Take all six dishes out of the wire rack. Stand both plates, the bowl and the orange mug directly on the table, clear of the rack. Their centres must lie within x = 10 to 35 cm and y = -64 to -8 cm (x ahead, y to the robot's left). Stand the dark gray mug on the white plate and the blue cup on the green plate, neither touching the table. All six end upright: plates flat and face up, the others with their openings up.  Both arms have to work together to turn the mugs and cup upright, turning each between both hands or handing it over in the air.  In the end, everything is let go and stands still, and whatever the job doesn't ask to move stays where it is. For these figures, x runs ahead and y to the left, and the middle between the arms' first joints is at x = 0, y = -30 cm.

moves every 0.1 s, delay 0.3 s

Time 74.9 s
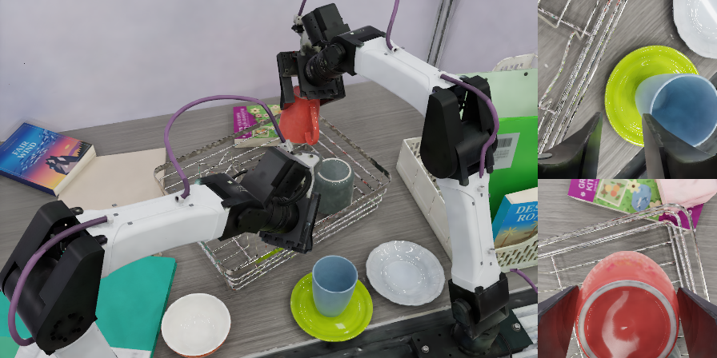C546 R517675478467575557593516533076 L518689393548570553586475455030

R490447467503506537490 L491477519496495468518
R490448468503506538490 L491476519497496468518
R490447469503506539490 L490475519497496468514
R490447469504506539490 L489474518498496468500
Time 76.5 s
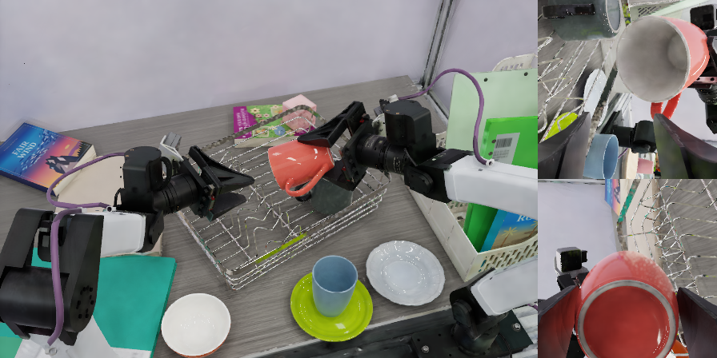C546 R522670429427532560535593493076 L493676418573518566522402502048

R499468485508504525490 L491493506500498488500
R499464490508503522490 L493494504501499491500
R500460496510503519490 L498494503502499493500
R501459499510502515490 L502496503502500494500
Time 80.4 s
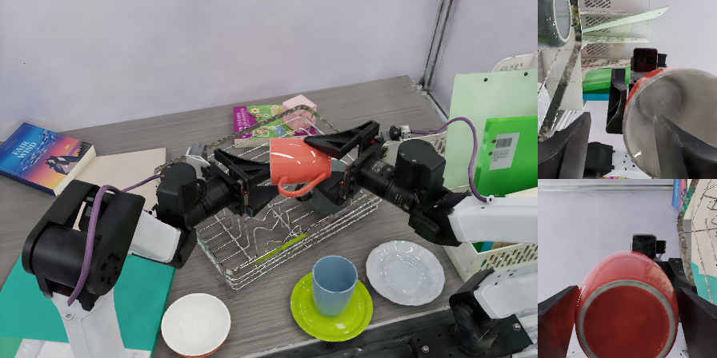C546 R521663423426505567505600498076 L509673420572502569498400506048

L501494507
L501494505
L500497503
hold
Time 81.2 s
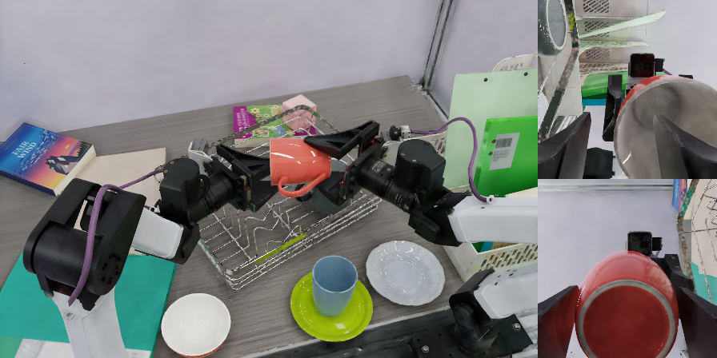C546 R521663423426505567505600498076 L510671422571502570499400504048

hold
L500499500500501499460
L500499500500501499460
L500499500500500499463
L499499500500500500492
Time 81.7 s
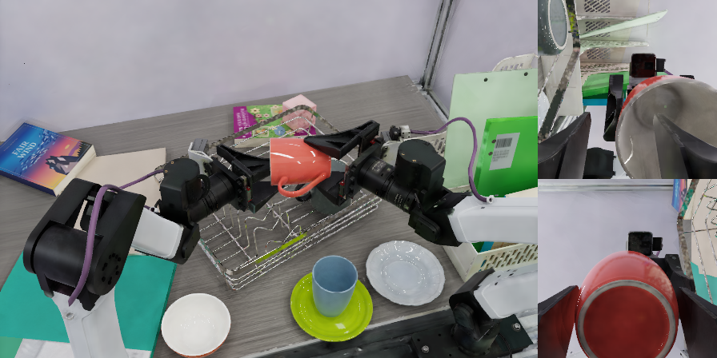C546 R521663423426505567505600498076 L510671422571502570499400504043

hold
hold
hold
R500499500501500500518
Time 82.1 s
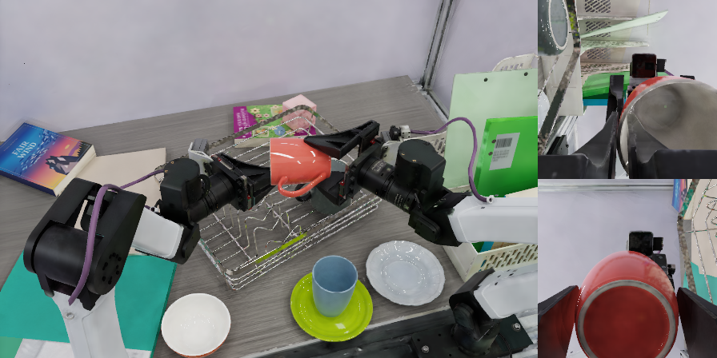C546 R521663424426505567505600498076 L510672422571502570499400504006

R500499500501500500518
R500499500501500500517
R500503499 L500497500
R500504499 L500497499
R500504499 L501496499
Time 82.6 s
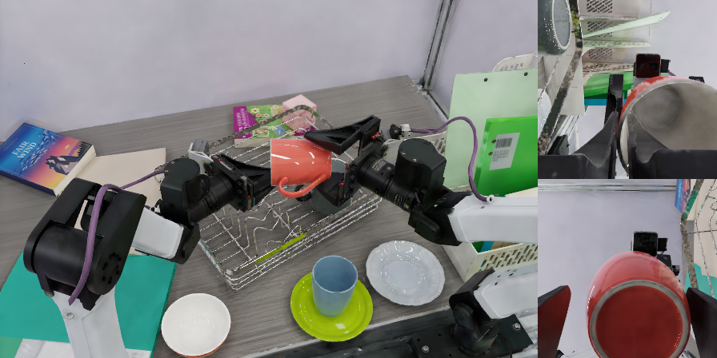C546 R521662424426504567504600499092 L510672422571503570500400505006

R501504500 L501496499
R513504492 L501496499
R526504485500500498500 L500497500
R530505482 L500497500
R528510487501497492500 L487498499501499501496
R519518493501494487500 L475500498500498504496
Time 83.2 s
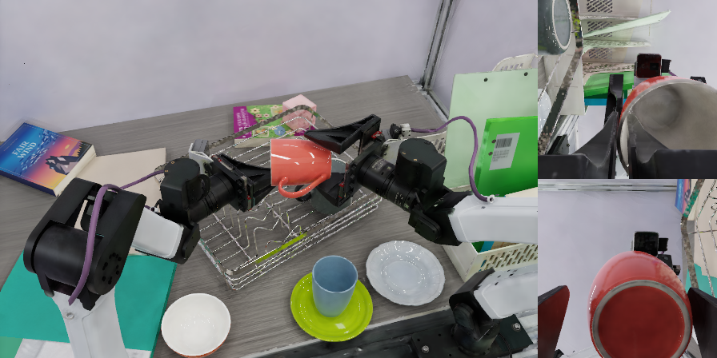C546 R523661423426503567504600500093 L510672421573503569499400505006

R511526500502491480500 L474502491499498512496
R505530503503489475500 L476500482500499519496
R499530504503487472500 L489495471501502524496
R498532504504486470500 L496497465501504527496
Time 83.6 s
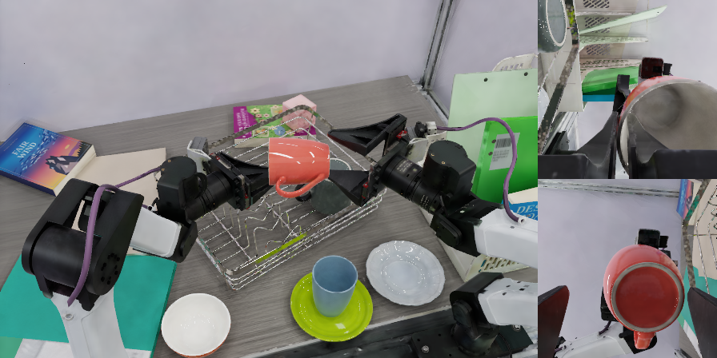C546 R532658421426501568507600506093 L507672422572503569501400504006

R499538505503486469500 L497505466499503530496
R501539505503487469500 L498509469497502531496
R502538504503487469500 L496508471497501532496
R503536504503487469500 L494507472498500532496
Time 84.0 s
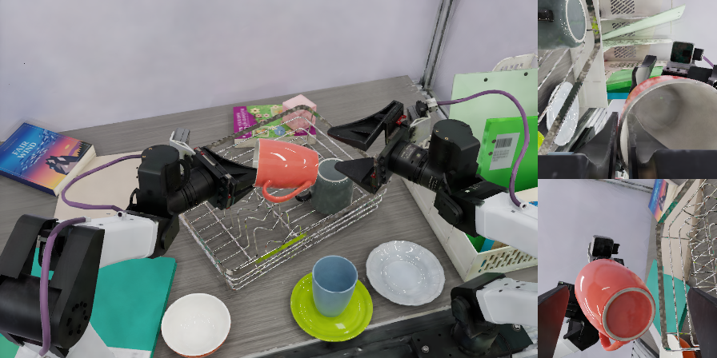C546 R532659425422512562529594519093 L502668414569518570524403501006

R505535504504487469500 L492506471498500532496
R506537504503488469500 L491505471499500532496
R507538503503488469500 L489504471499500532496
R508537502503488470500 L488502471499499532496
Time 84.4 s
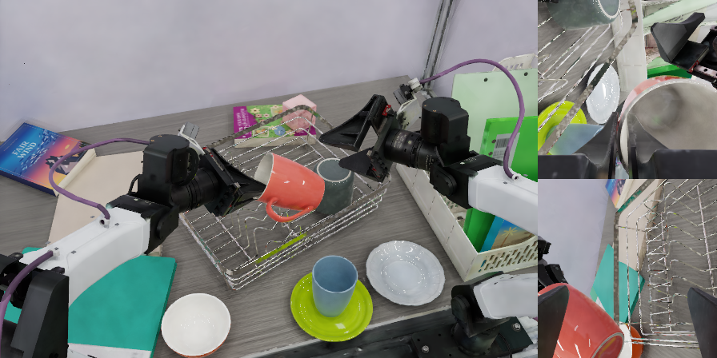C546 R532663430422525557548583529093 L502669407563535569548412501006

R509536503503488470500 L487500472500499532496
R510536503503489469500 L486499472500499532496
R511536504503490469500 L484499472501498532496
R511535503503490469500 L483498473501498531496
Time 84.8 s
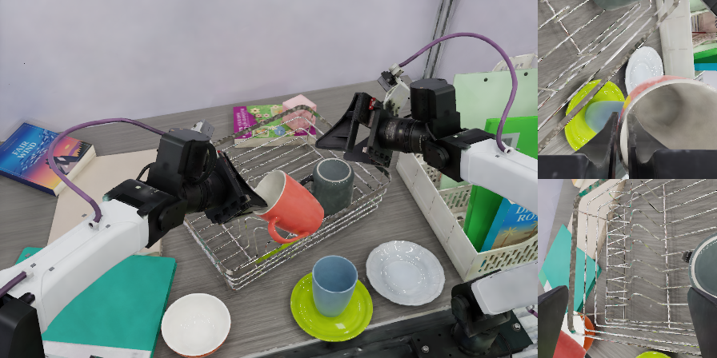C546 R532667434425540552564563544093 L501669398550554568574433500006

R510535501503490469500 L482499474501497531496
R510535501503490468500 L481499476501497531496
R511534501503490468500 L482504479501496531496
R513533502503490468500 L482510480501496531496
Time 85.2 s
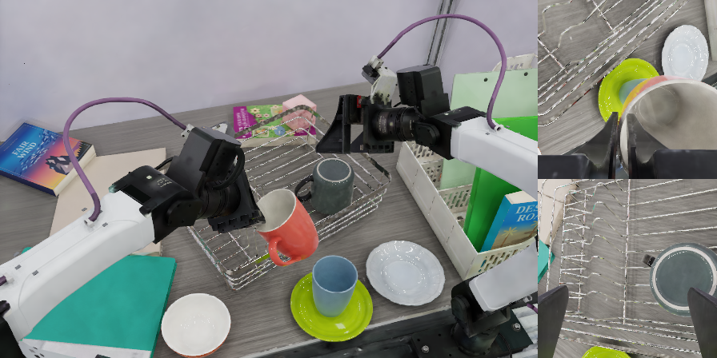C546 R533671439432553551573540555093 L500668388535565567589456496006

R514533502504491468500 L481518482501495529496
R515532502504491468500 L480520484501495527496
R513528497501493475500 L482528490501494521496
R512523494497496483500 L485536495502494516496
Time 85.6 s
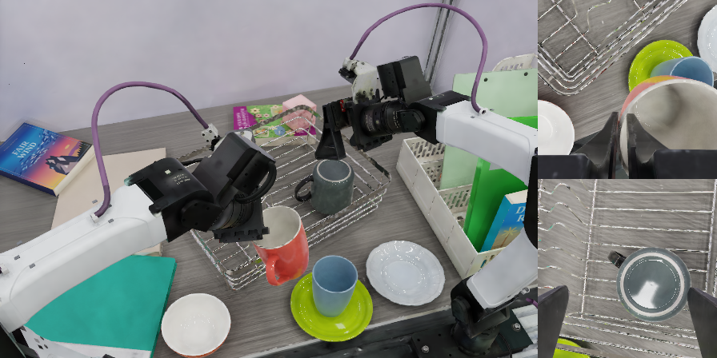C546 R533674443441562551575518564093 L499668382522571567597477493006

R511519490495498489500 L487544499502494511496
R508516488494499492500 L488549501502495508496
R507515488493499494500 L493543503503496505496
R506515488493499494500 L498526505504496502496
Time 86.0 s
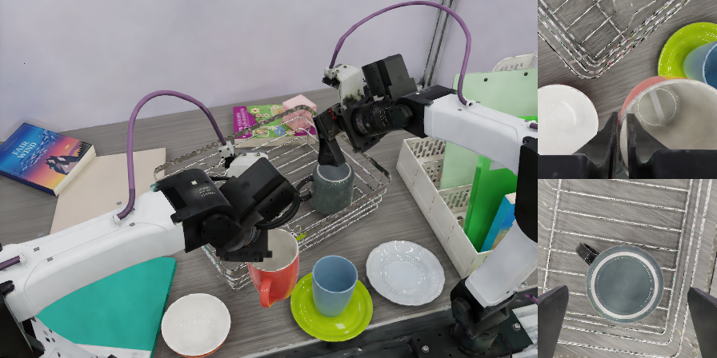C546 R534678445450569553572499569093 L495678377507574567600496494006

R505514488493499495500 L500519506505496500496
R503511491494500496500 L500517506505496500496
R502507493496500498500 L497521504504497502496
R501503497 L495521502503497503496
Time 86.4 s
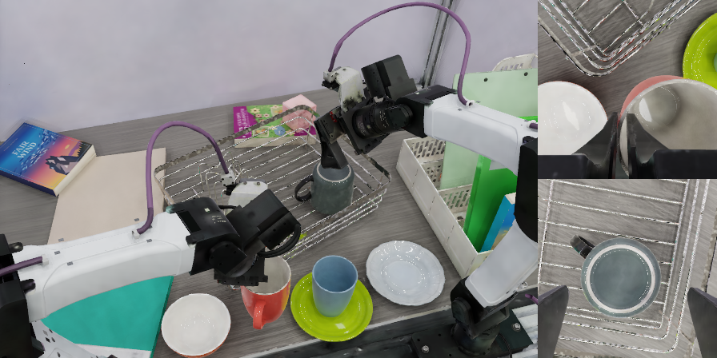C546 R535680444453572551572498570093 L494688377505575567600498495006

L495517502503497503496
L496515503503497503496
L495515502502497503496
L494517502502497504496
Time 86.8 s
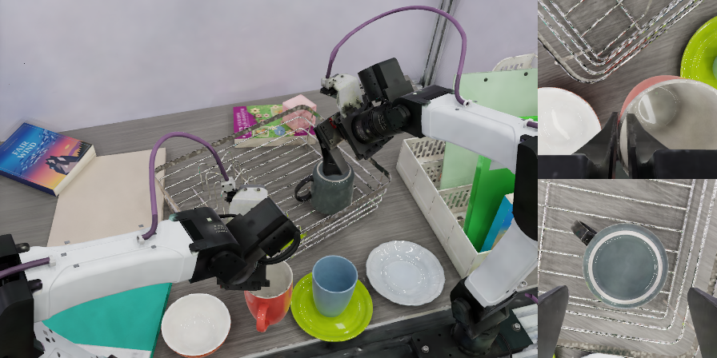C546 R536682442454575548572499570093 L495692377505574567600497495006

L494518501502497504496
L493516501502497505496
L493512501502497504496
L494509501502497504496
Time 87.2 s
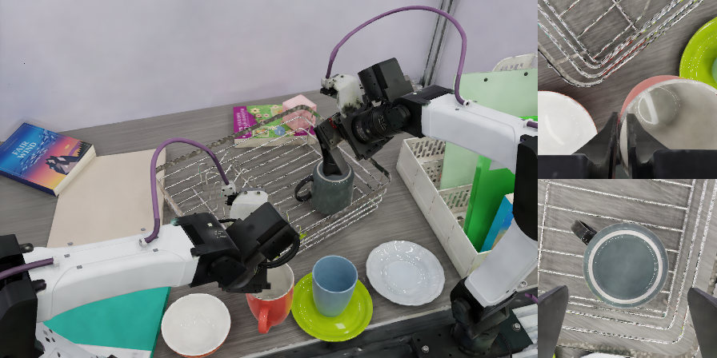C546 R536682442454575548572499570093 L495695378506573568600496495006

L493508501502497504496
L492509500501497505496
L492509500501497505496
L493508500501498504496
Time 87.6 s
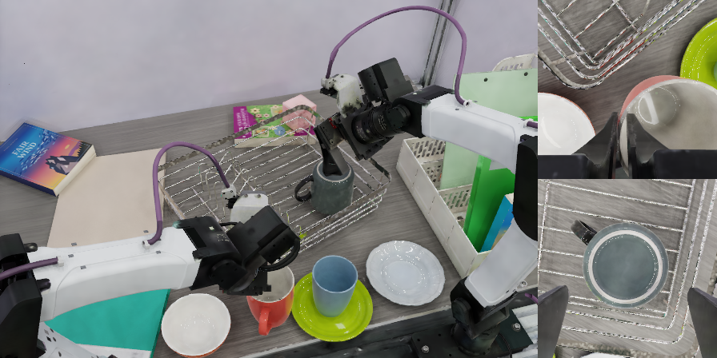C546 R536682442454575548572499570093 L495696378506573568600496495006

L494506500501499503496
L497502500
hold
L501498501
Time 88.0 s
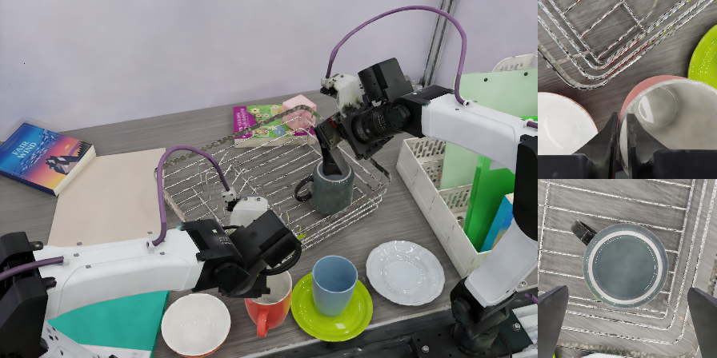C546 R536682442454575548572499570093 L494698378503573569600499497006

L501498501
hold
hold
hold
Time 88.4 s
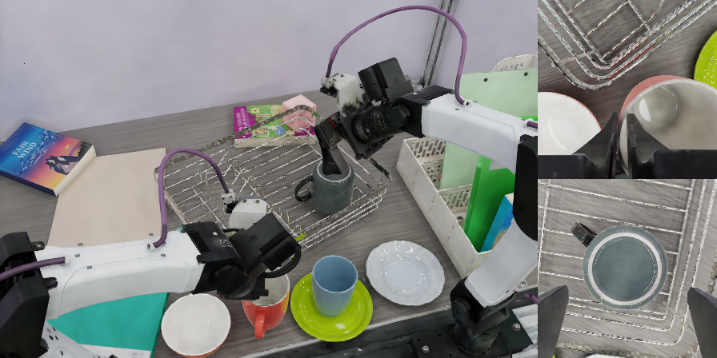C546 R535682443454574549572499570093 L493698378502572569600500497006

R498505499 L501504500
R497510499 L501509500499500500496
R495520502 L501513499
R494530503 L500517499
R492535505 L500517499
R491536506 L500514499
R491531506 L501510499
R492521505 L501507499
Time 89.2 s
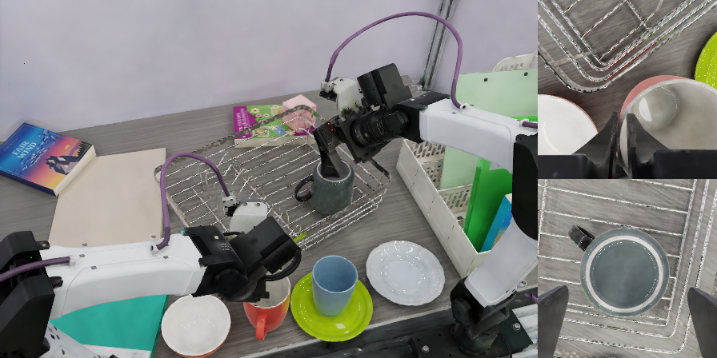C546 R535686443454574549572499569093 L494701378502572569600500497006

R493517504 L500506499
R494515503 L500506499
R495517502 L499506498
R497519501 L499506498
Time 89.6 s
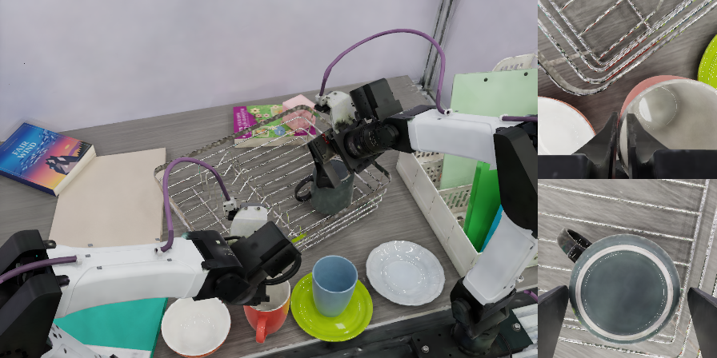C546 R533694445454574548572500570093 L494703378502572569600499497006

R497519501 L499505498
R497518500 L499505498
R497518500 L499503499
R498515499
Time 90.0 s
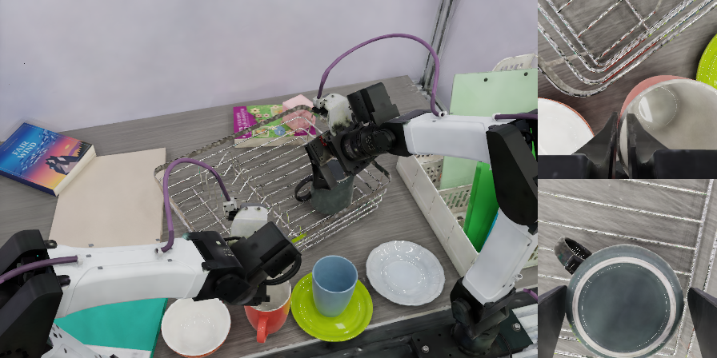C546 R532697446453573549572500570093 L494703378502572569600500497006

R499513499
R500510498
R500510498
R501510497
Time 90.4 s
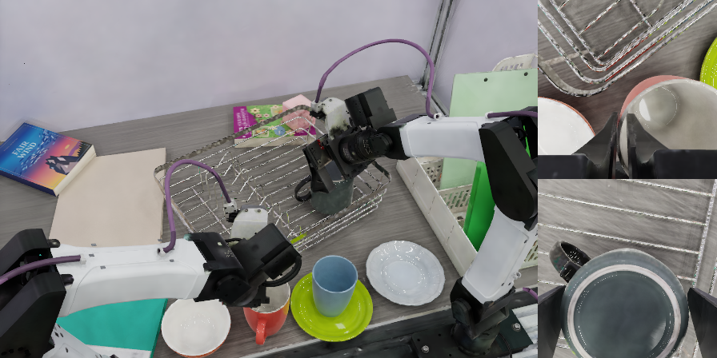C546 R531699447453573549572500570093 L494704378502572569600500497006

R501510497498501497500
R501510497498501497500
R501506498
R502503499
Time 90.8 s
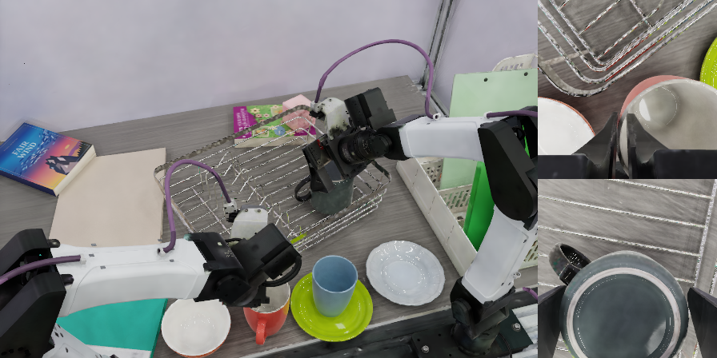C546 R531699447453573549572499570093 L494704378502572569600500497006

R502501499
hold
hold
hold
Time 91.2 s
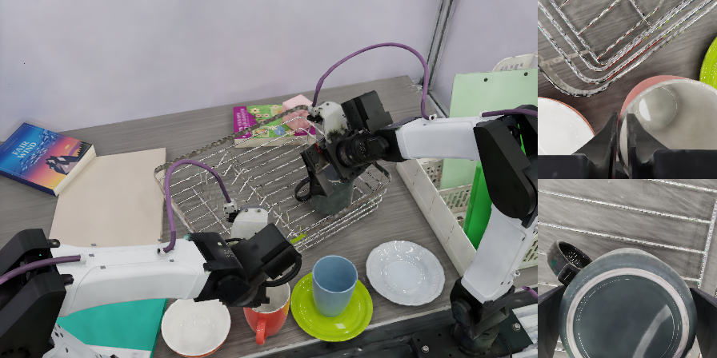C546 R531701446454574549572499570093 L494704378502572569600500497006

hold
R500500499500500500460 L500500499500500500526
R500500499500500500460 L500500499500500500526
R500500499500500500460 L500500499500500500523
R500500499500499500460 L498500499
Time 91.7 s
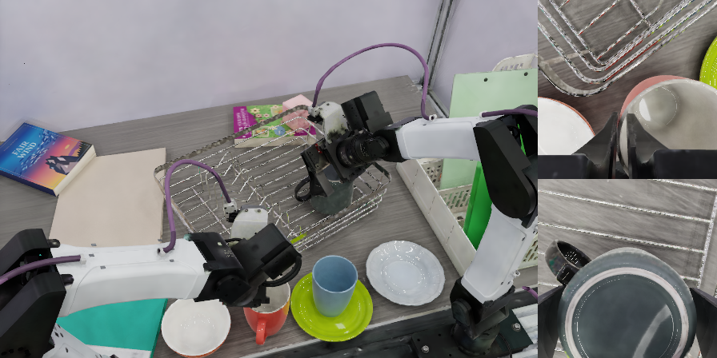C546 R531701446454574549572499569087 L494704378502572569600500497007

R501500499500500500460 L497501499
L497501499
L497501499
R501487499 L497483499
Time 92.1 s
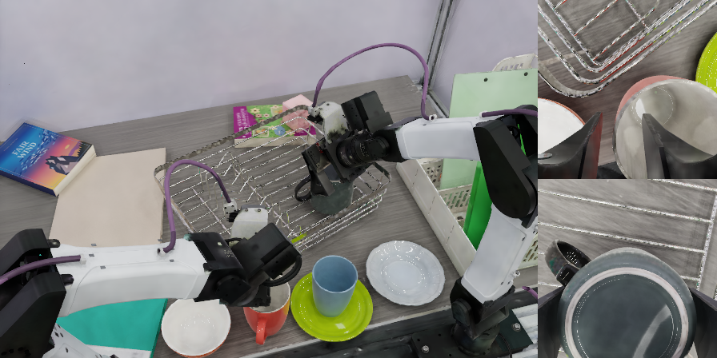C546 R531701446454574549572499569088 L494704378503572569600499498030

R501475499 L497466499
R500452499498501505490 L498452502500500500500
R499430501497503509490 L500442505501500496500
R495416506499505514490 L497453507500500493500
R491424510504504515490 L493473503498501497500
R492429508504504516490 L492483504498501496500
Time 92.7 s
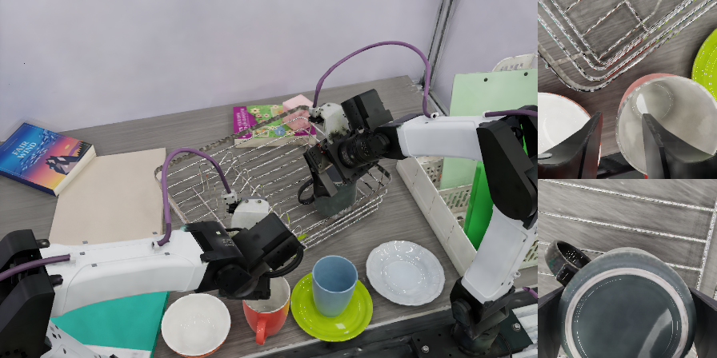C546 R533699443457579543573502569088 L496694379504572570600497498030

R494440504502503515490 L497485504498502495500
R492442502499505519490 L499480511499502488500
R489437502500507524490 L500475517500502482500
R486438500500508528490 L502475522501503477500
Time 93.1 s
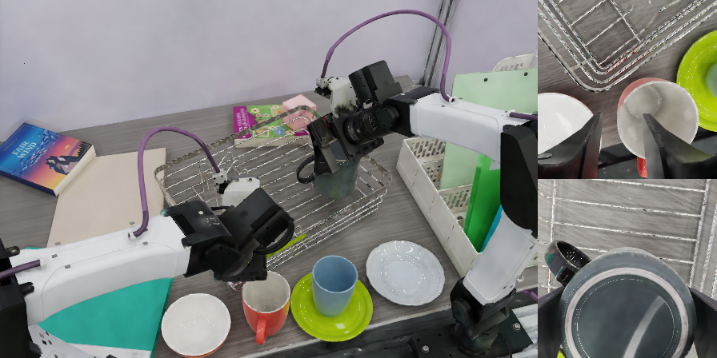C546 R532685444453577544576509565088 L493688380506573568600492499030

R483441497500509530490 L506478524502504473500
R482448496499509532490 L509485525502505472500
R481455495499510533490 L510489524502506471500
R481462494498510534490 L512488526503506470518
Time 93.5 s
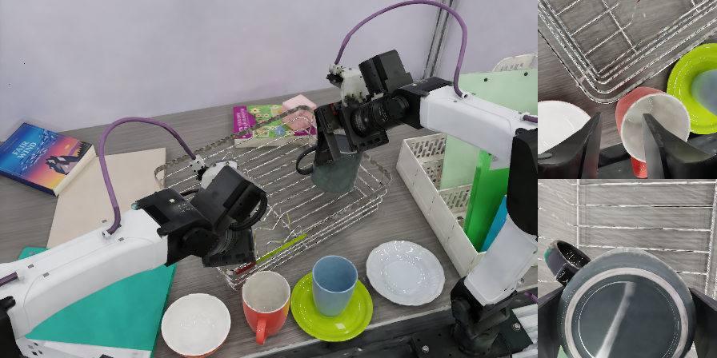C546 R532678442448573543579523557088 L491683385514572568597477504030

R480462496499510534490 L513484526504507468518
R480458498500510535490 L514480527506507467513
R479454499502511536490 L514478528506507466500
R479451499502511536490 L514477528507506466500
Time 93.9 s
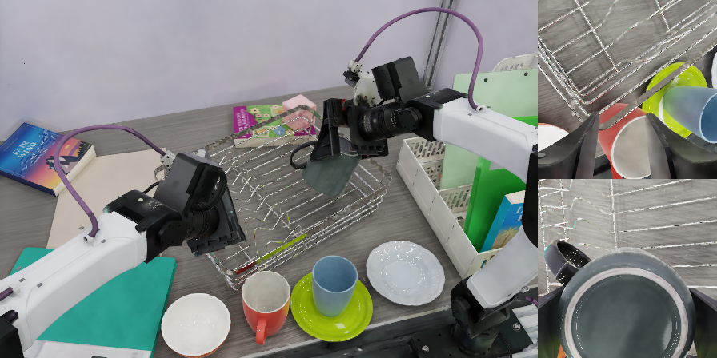C546 R530676437439565544579544543088 L489683392529568567589454508041

R479450498503511536490 L514477529506506466500
R479449498503510536490 L513480529505506466500
R478449497503510536490 L512479528505506466500
R480449497503511536490 L510478528506505466500
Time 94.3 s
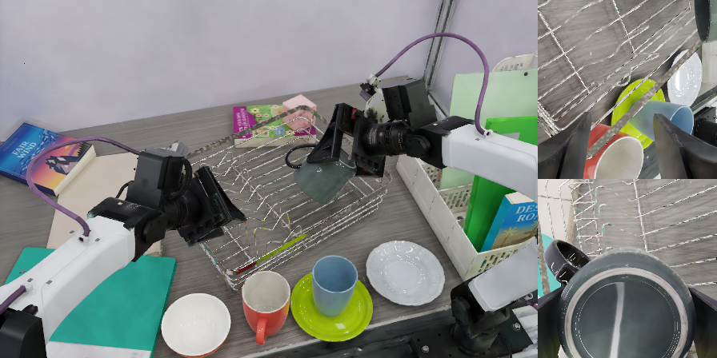C546 R529677434432555549572565526088 L488681400546556568572431508048

R482448499503512536490 L509475527507505466500
R483447499504513536490 L509473527508505467500
R484445500504513537490 L508472527508504468500
R485443499504514537490 L508471526509504468500
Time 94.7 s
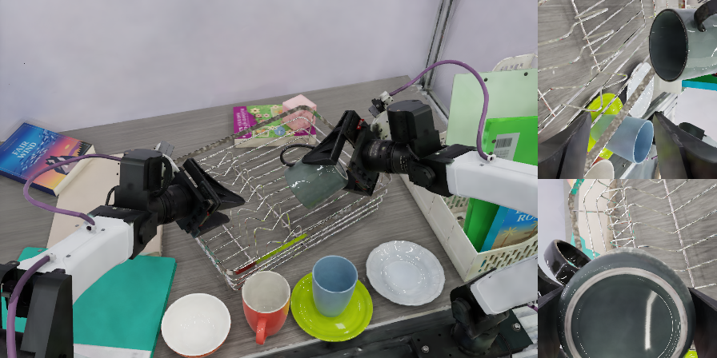C546 R526677429427544553557581511088 L489680408559542569549413511048

R487442500505514537490 L507471524509503470500
R490441504507512531490 L505473516509503477500
R493441507509510528490 L508473509510503484500
R496441509510509525490 L510474504510503489500
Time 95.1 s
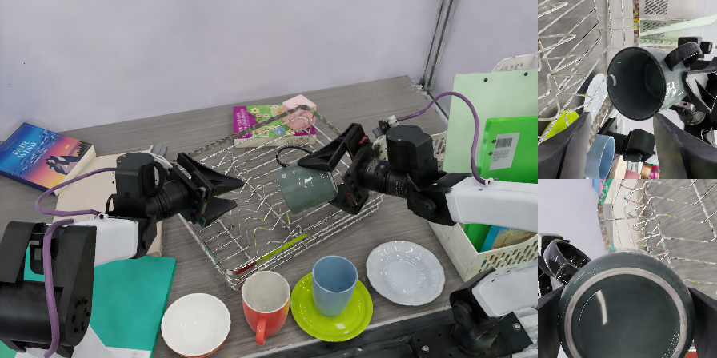C546 R522677424427532560538593496088 L490678418569521570518402512048

R497444507510508523490 L512480503509503492500
R496448503509506521490 L512488503506503494500
R496450503509505520490 L514492503504503495500
R496450503510505520490 L513492503504502495500
